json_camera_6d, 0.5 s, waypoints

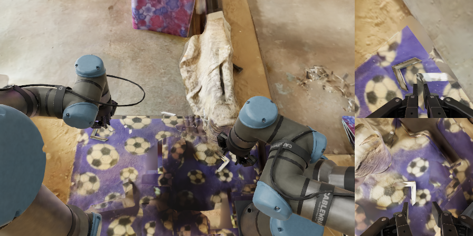R 186 134 788, 2 48 88, 72 60 -35, 45. L -273 24 876, -13 51 85, 53 -68 50, 12. Camera 872, 8 -44 -89
{"right": {"position": [0.186, 0.134, 0.788], "rotation": [0.690, -0.641, 0.336, 0.724, 0.596, -0.348], "gripper": 0.045}, "left": {"position": [-0.273, 0.024, 0.876], "rotation": [-0.836, -0.517, 0.184, 0.533, -0.684, 0.498], "gripper": 0.012}}

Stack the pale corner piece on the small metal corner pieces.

{"right": {"position": [0.186, 0.134, 0.788], "rotation": [0.690, -0.641, 0.336, 0.724, 0.596, -0.348], "gripper": 0.044}, "left": {"position": [-0.307, 0.067, 0.874], "rotation": [-0.972, -0.233, -0.004, 0.196, -0.825, 0.530], "gripper": 0.000}}
